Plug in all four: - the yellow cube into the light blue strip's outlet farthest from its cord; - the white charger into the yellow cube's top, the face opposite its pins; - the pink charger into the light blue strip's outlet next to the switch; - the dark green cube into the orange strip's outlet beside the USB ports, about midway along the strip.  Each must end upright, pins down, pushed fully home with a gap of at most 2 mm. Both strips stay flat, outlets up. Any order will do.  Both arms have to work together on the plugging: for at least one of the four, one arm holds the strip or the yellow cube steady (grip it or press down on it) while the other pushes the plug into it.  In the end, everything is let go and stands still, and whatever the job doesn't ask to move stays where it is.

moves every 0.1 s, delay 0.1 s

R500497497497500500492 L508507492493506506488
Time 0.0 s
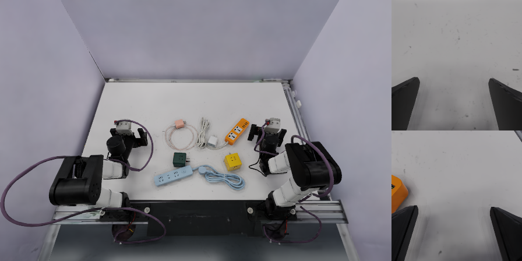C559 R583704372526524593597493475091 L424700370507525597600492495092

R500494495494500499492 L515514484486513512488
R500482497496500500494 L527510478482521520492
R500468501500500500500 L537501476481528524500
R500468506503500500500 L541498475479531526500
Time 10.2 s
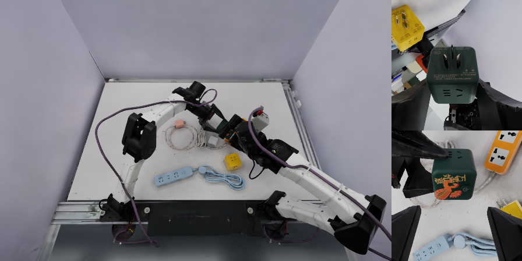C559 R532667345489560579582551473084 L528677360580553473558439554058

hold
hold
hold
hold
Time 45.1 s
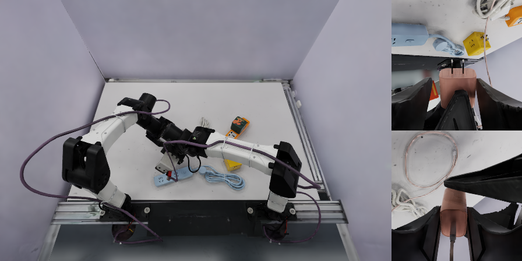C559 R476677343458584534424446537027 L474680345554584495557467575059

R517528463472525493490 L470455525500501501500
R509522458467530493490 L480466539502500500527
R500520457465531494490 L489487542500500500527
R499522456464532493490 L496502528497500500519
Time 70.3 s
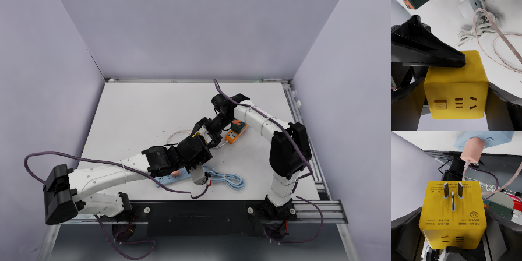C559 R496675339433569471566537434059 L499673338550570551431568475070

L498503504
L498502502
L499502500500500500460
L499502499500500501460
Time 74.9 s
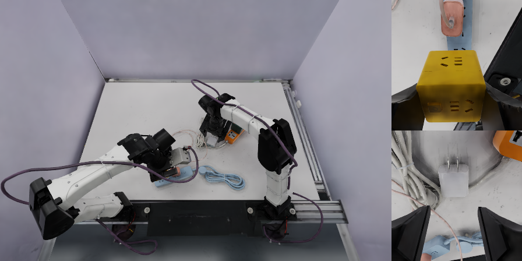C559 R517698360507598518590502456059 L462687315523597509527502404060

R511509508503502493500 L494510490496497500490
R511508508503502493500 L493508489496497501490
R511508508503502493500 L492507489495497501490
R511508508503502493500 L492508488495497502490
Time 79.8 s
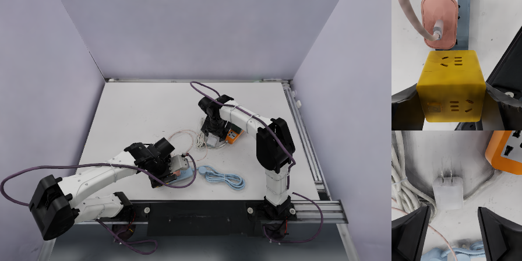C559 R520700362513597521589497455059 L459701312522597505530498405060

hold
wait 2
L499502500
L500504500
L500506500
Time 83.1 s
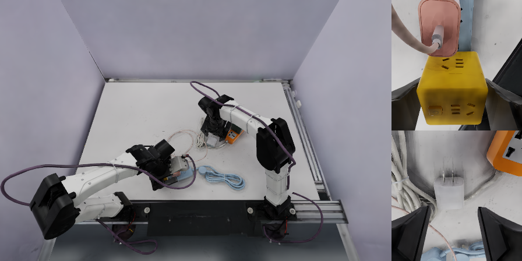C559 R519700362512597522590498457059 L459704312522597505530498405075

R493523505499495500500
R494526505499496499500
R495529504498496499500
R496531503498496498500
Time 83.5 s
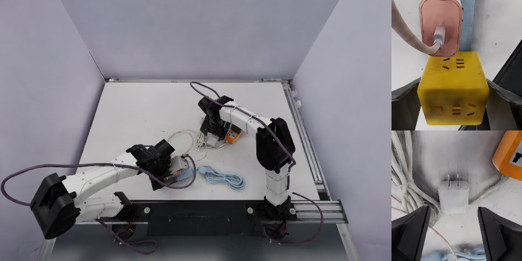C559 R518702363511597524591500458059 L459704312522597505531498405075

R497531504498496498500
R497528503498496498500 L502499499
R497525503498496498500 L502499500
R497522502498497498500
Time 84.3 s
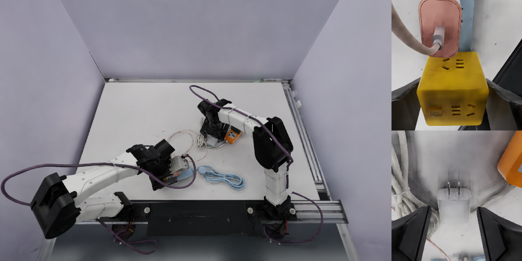C559 R518707364511597523591500459055 L459704312522597505531498405075

R498517501497497498500
R498515501498497499500
R498508502
R497500502501499501460
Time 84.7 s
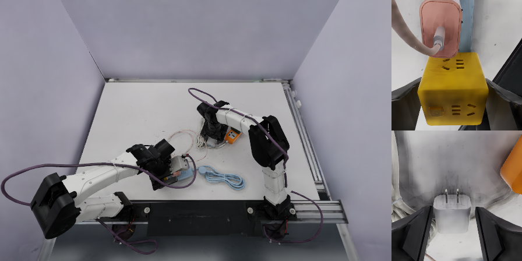C559 R519711363513597520592496460053 L459704312522597505531498405075

R498498501501500501460
R499498500501500501460
R500498500500500500460
R500499499500500500460
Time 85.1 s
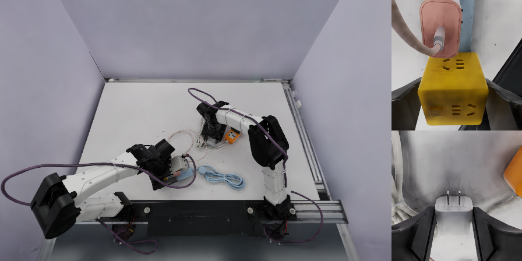C559 R518711364512597521592497462042 L459704312522597505531498405075

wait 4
R501484493497501500490 L493487496499501502500
R501469486493501501490 L487474491498502505500
R490448477488506512490 L492455499504507505500
R478431471484510523490 L497445507510513505500
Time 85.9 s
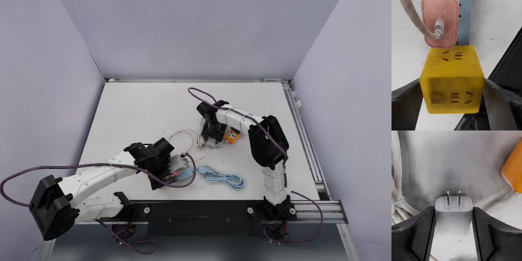C559 R518709362512598518592496462042 L459699312522597505530498405075

R470427467481515533490 L510452516518523505479
R467426466479519539490 L519464521524530506479
R466431462476520542490 L524475521527534508485
R465435460474519542490 L526477524529535508500
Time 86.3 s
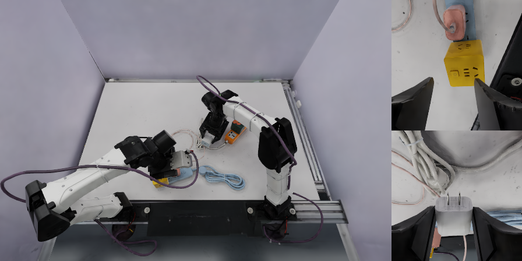C559 R512695356490599504588511453042 L464684316526595515515511402055

R472449463477515535490 L531474528531536507500
R478459469481512528490 L535472530531536505500
R485471481488509519490 L538471530532536505500
R490478489492507514490 L540470530532536504500
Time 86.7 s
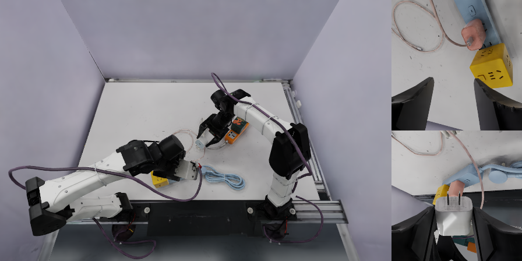C559 R505681345457589487572526436042 L472676320530591529475537411054

R494483496496505509490 L542469528532536503500
R497486499498503506490 L543468528532536502500
R498488500499503505490 L544467527532536502500
R498488500500502504490 L545465526533536501500
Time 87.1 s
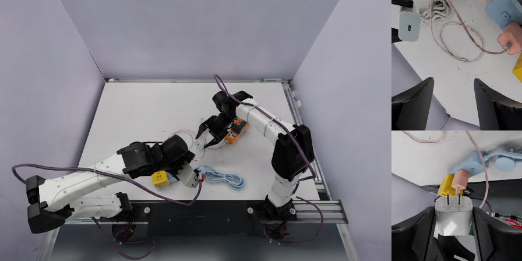C559 R503679343452586485569527432042 L482669326541583539447556436054

R498488500500502504490 L541478524527528501500
R498488499500502504490 L537491524520519500500
R498488499500502504490 L527505519511510501500
R498489500500502503490 L518516514505504502500
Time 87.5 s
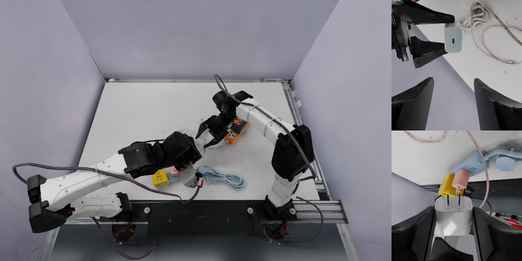C559 R503679343451586485568527432042 L492662332551573544434567466054

R499492500500502502490 L509515509502501501500
R500497500 L505512506
L504509505
L504508505
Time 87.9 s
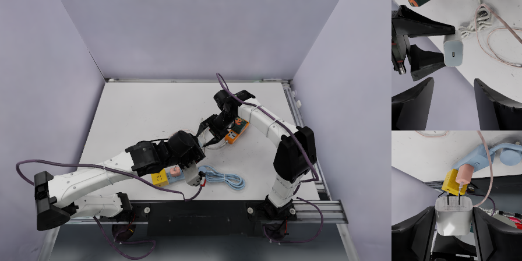C559 R503676343448585486566529431042 L494664333552573544432567469054

L503509504
L503509504
L502508504
L502505503
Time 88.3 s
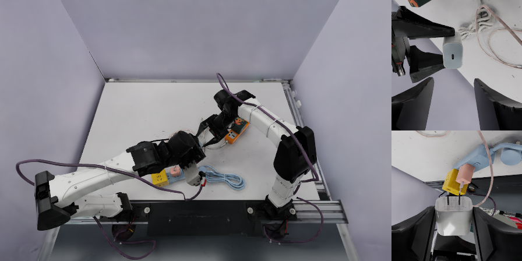C559 R503676343448584486566529431042 L495665334552573544432567469054

L501501502
hold
hold
hold
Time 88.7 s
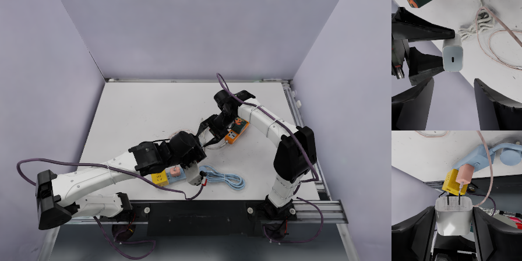C559 R503676343448585486566529431042 L496666335552573545433567470054

hold
L505503504501500499500
L511505508502500498500
L515510512502500497500
L517513515502500497500
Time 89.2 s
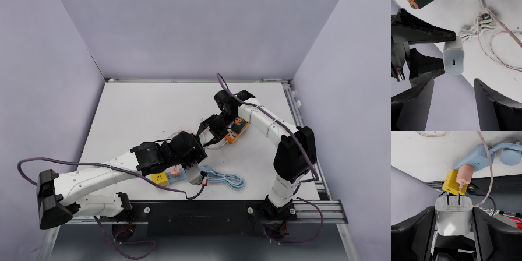C559 R503676343448585486566529431042 L496667335553572545433568470054

L517514515502500497500
L517514515502500497500
L514511511501501498500
L510508508
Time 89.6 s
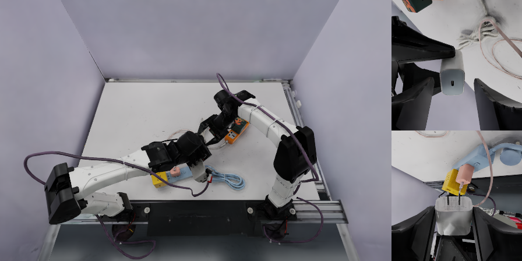C559 R503676343448585486566529431042 L501673340552572546433568470054

L506503504500501499489
L504501500500501499489
L503500499499501499487
L502500499499501499494
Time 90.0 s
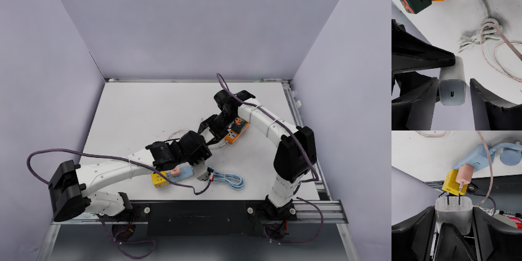C559 R503676343448585486566529431042 L502675341552571547433568470043

L502500499
L502500499
L502500499
hold
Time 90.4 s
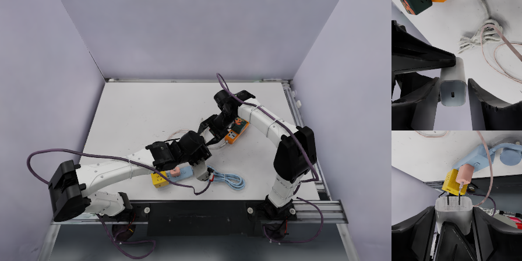C559 R503676343448585486566529431042 L502675341553571546433568471038

L501500500500500500461
L501500500500500500461
L501499501500500500473
L501499500500500500473
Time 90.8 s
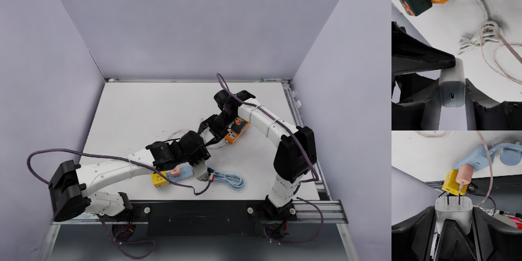C559 R503676343448585486566529431042 L503675341553571546433568470028

L501499500500500500473
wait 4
R499500500500500500517
R499500500500500500517
R499500500500500500517
L500497500
L500495500
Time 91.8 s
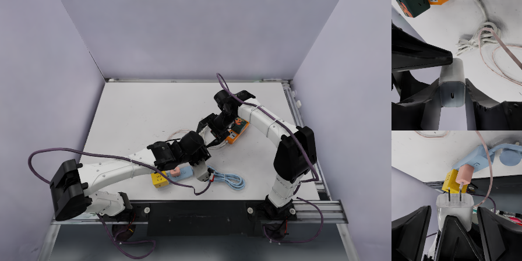C559 R503676343448585486566529431058 L503676341552572545433568470028

L500495500
L500495500
R509489497498499500500 L485505494495493500490
R519478495496498499500 L470515487490486501490
R524467498497498499500 L457508478482476501490
R525459503 L449499470476468501490
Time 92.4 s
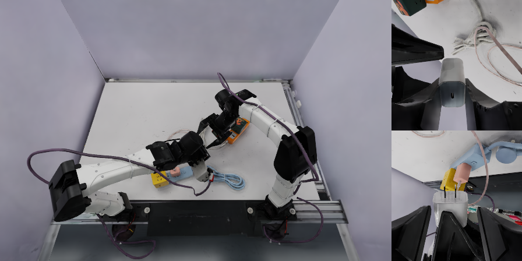C559 R505674343450585485566527430058 L500677340550574544434566464028

R518466502500499501500 L447492466472462501490
R512477500499498501500 L450485464471460500490
R507490497 L450489461470459500490
R503493498499498501500 L448496459469458501490
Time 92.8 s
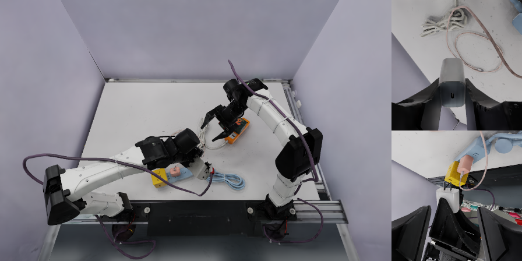C559 R510665346449585487565529430058 L489671333539583540452556432028

R502496499 L449502458468458500490
R501497500 L451505458468459500490
R501497500 L454508459468460499490
R501497500 L455509460469460498490
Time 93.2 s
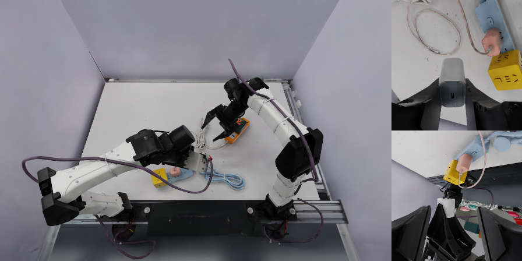C559 R510664345449585487566529430058 L479669325529591531478538410028

R500497500 L458512463470461497490
R500498500 L461514465471463497490
L469524472477471498490
L475534477482480501490
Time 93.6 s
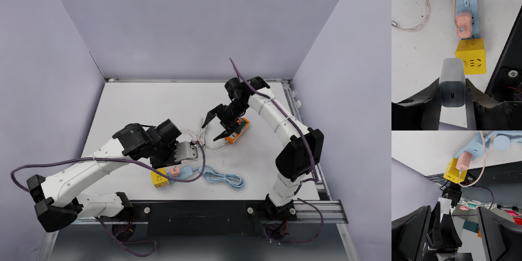C559 R511663345448585487566529431058 L467670317525595516519512402028

L483534481488489503490
R499501501 L489527487492494503490
R499501501 L495517492495496501490
R500502501 L497511494497497500490
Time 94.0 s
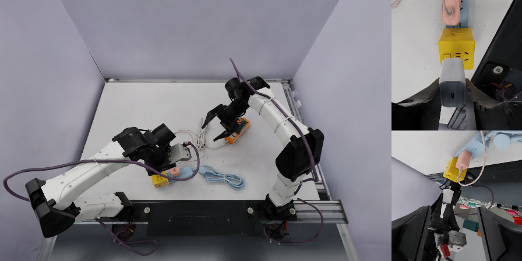C559 R511663345448584486566530431058 L461677313521597509529502404028

R500503501 L497508495497497500490
R500503501 L496507494497497501490
R500503501 L496508494497497501490
R500503501 L495508494497497501490
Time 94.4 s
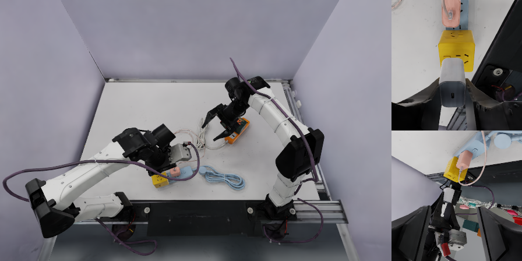C559 R511663345448584487566530431058 L462678313522597509530502405028

R500502501 L496507495497498501490
L497504496
L499501498
hold
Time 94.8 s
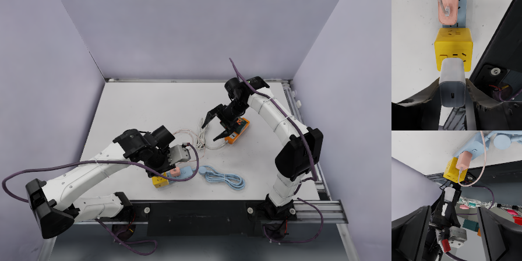C559 R511663345448584486566529431058 L461680312521597507532500405028

hold
hold
L497504499499502500490
L495507498498503500490
L496510498498503500490
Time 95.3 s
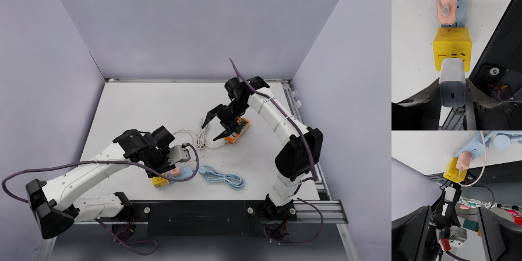C559 R511663345448584486566529431058 L460680312521598506532499405028

L499509500499504500490
L502506501501504499490
L502503503501504499490
L502501503502504499490
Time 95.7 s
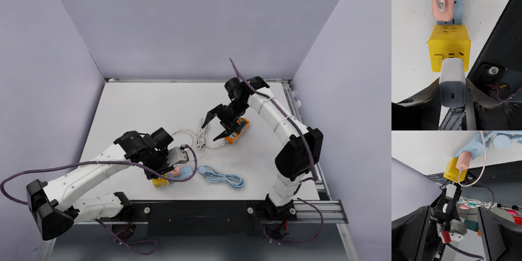C559 R511663345448584486566529431058 L459683311520598504533497406028

L502500503501504499490
L501500502501503500490
L501500502501503500490
hold
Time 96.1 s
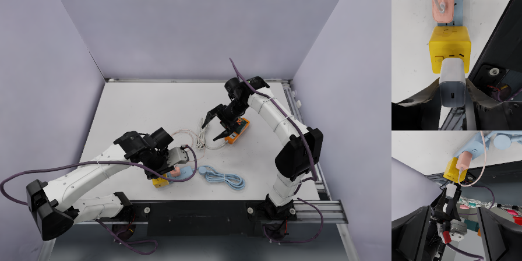C559 R511663345448584486566529431058 L459683311521598504532497405028

hold
hold
hold
hold
